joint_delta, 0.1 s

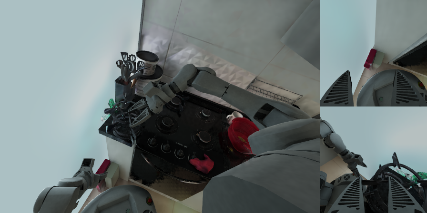R joints -31 -72 -29 -114 31 -23 64, 435 -128 159, 4 69 -72, 100 -5 0, 72. L joints 74 4 19 -107 5 58 -1, 349 80 -183, 40 -14 -90, -34 -94 0, 119. Base. Head -26 48. Camera 59 -1 661, 58 -42 -70, -38 -90 22

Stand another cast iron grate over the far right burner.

R412497599479514469490483 B500500500 E500499
